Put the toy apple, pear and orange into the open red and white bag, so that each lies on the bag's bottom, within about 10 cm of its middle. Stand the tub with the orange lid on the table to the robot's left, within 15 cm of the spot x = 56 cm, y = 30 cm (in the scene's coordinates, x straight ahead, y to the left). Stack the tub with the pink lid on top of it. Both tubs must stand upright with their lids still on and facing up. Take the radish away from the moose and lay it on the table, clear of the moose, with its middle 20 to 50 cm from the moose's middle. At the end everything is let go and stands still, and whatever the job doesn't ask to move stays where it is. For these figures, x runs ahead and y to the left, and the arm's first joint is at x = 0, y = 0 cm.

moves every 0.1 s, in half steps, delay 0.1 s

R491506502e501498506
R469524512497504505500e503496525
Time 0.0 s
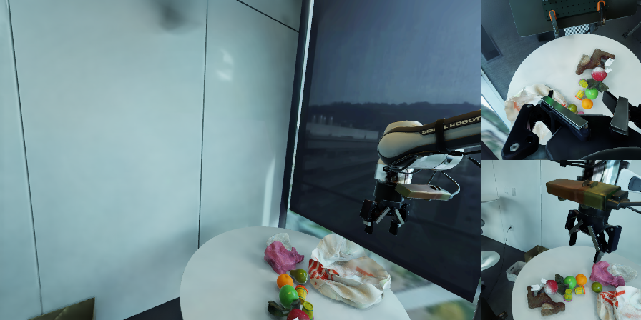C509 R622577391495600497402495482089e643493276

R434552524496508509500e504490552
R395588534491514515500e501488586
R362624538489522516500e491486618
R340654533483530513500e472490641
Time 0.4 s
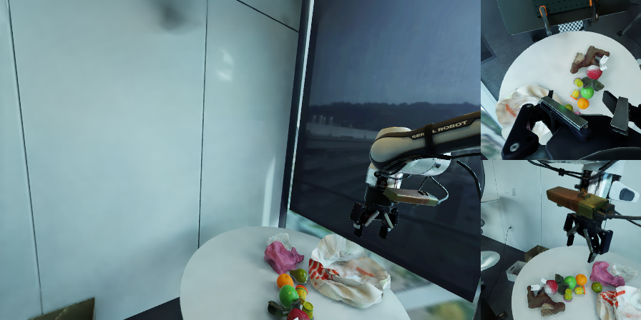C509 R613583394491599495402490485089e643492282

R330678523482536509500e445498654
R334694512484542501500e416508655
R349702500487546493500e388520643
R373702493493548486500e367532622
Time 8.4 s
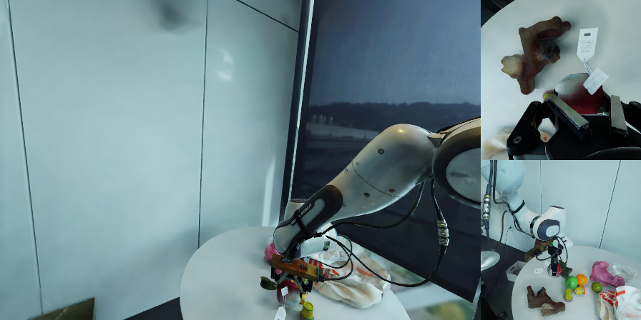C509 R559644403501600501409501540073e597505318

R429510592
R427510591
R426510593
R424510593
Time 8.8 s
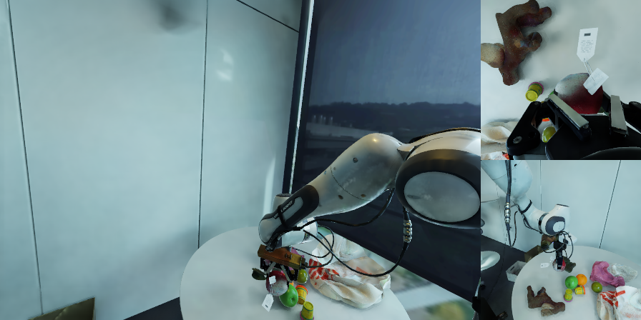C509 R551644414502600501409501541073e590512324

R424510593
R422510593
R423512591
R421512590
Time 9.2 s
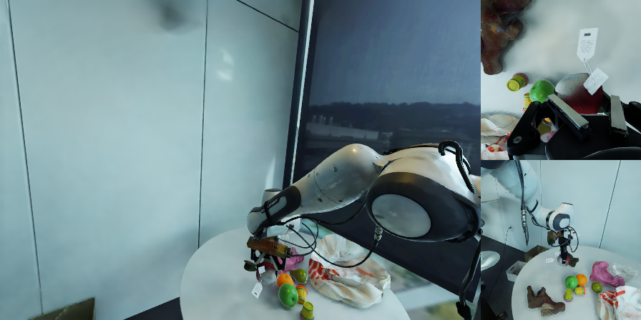C509 R542644426502600501408502540073e585521331

R423528587
R424542585
R433548570
R444566556
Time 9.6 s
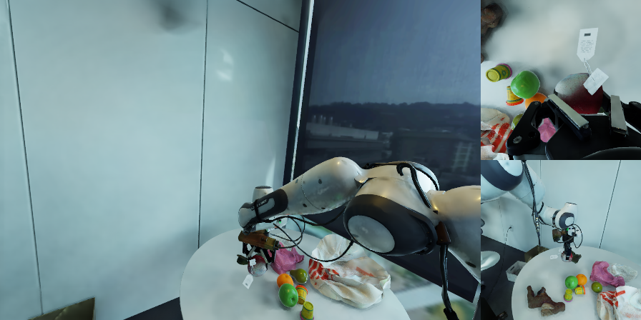C509 R535645436502600501408502539073e581530337

R453574542
R459572531
R465564524499500506490
R468544518499502506490
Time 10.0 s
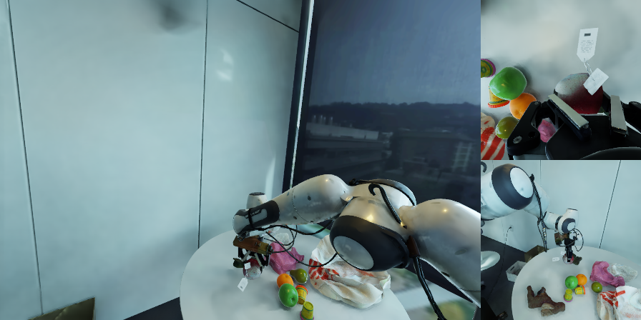C509 R531655443503600501408503539073e579543344

R471534513498502508490
R474528509498502508490
R476526507498502508490
R478526506498502508490
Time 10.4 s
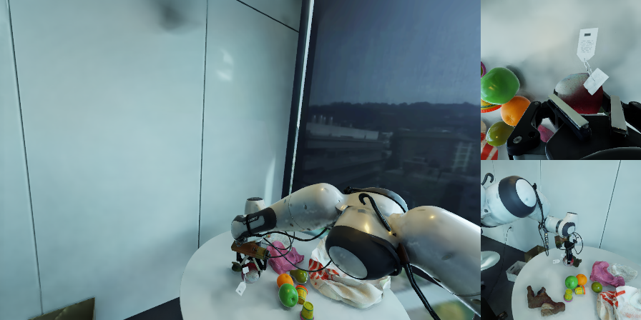C509 R529661445503600501408503539073e578549346

R478526506498502508490
R478526506498500508490
R478520506498500508490
R478518506500500508490
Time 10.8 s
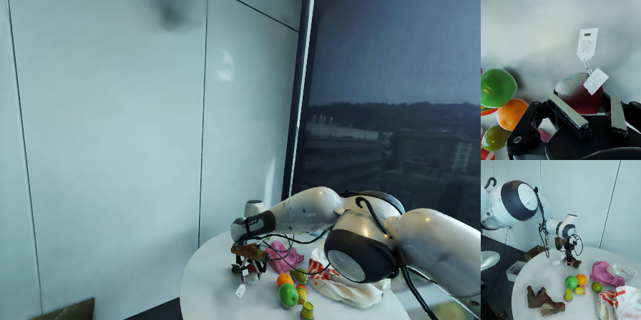C509 R529664445503600500408503539073e578551347

R479516504500502508490
R479516504500502508516
R479516504500502508516
R479516504500502508516
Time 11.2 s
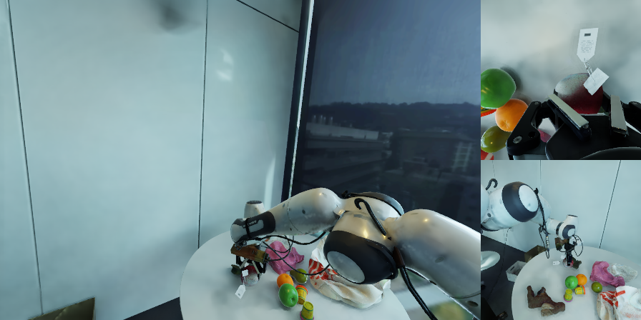C509 R529664445503600500408503539076e578552347

R481514504501502506510
R480510506501502506500
R483506505501500506500
R489504506
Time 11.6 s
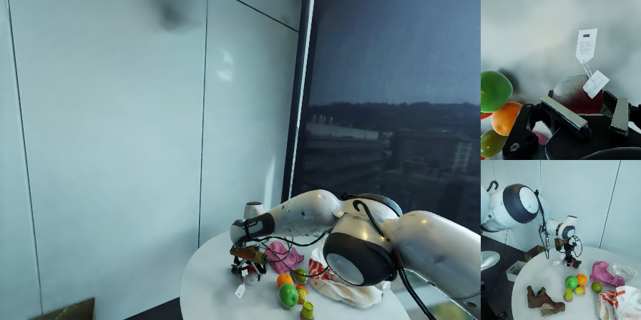C509 R528666445502600500408502540088e578553347

R493502503
hold
hold
hold
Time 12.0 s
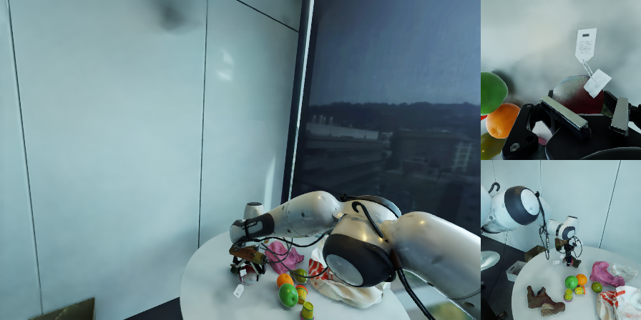C509 R526666446500600500408500540088e578554348

hold
hold
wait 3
R502454498
R502410498
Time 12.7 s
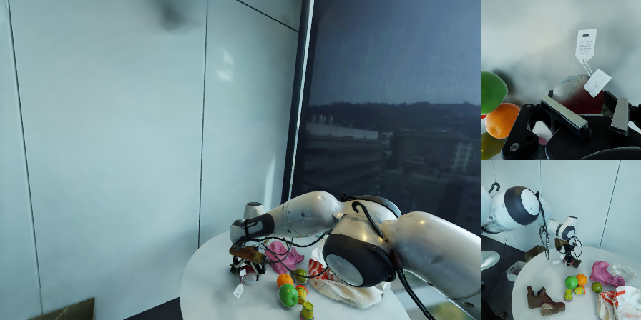C509 R526666446500600500408500539088e578553348

R520380490
R542364476
R575398454495498495500
R599436434493496493500
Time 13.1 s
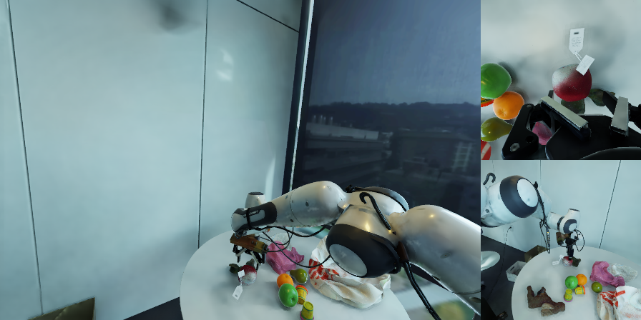C509 R526653448497600503408496539088e580547346

R611470422493494493500
R614494421495494493500
R614506421497494493500
R613508423499494496500
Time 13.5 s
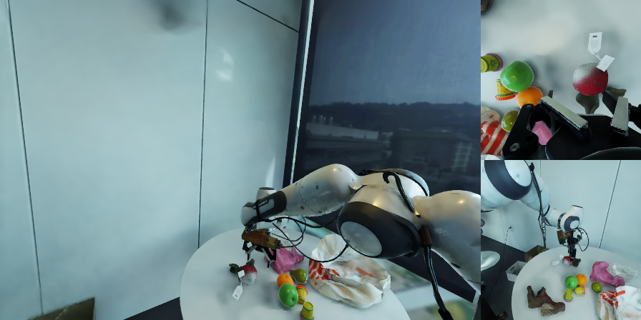C509 R538648443498600500407498537088e582535342

R611510422499494496500
R609508424499494496500
R600506428498494498500
R577500440
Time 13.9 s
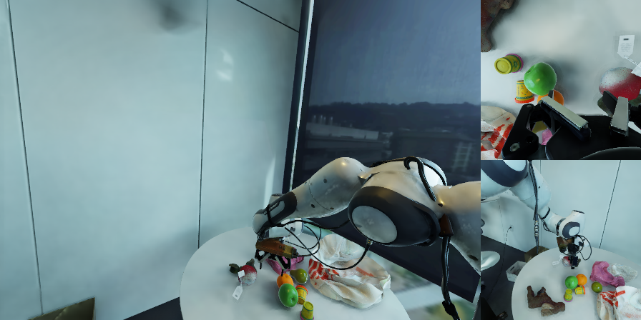C509 R552653436499600500406499534088e585527339

R564502447
R554504454
R547506458
R542506462500498500500
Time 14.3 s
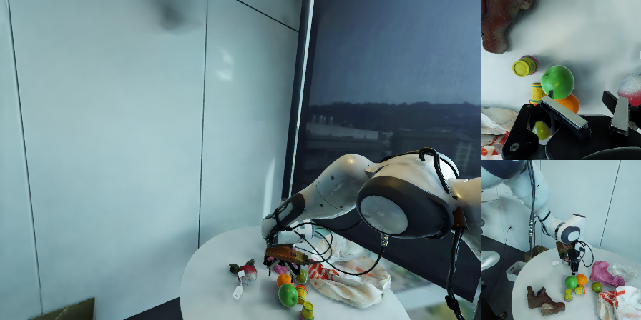C509 R560655431500600500406500533088e587523337

R533504466
R527500469
R522498472
R522498474
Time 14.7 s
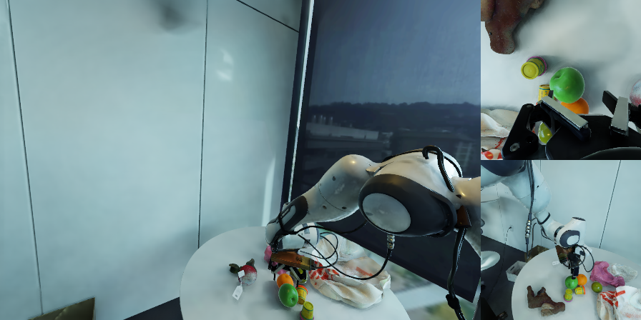C509 R564657429501600500405501532088e588522337

R522498474
R520498473
R515494476
R510490480
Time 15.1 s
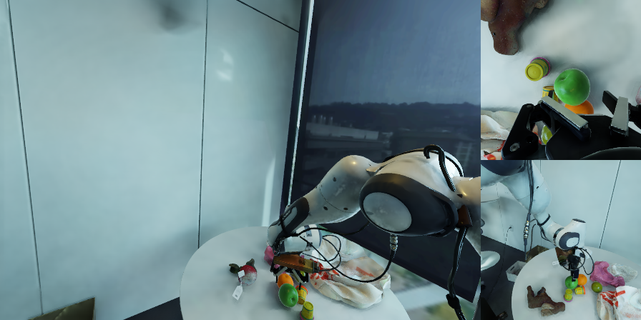C509 R567659428501600500405501532088e588522336

R508488481
R505486483
R505488485
R502490488
